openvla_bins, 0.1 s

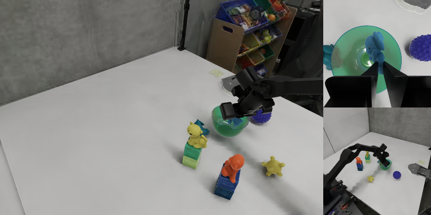R 311 29 851, -4 36 93, 98 -14 10, 6. Camera 675, 2 -76 -65

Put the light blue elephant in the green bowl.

128 127 127 126 126 125 2
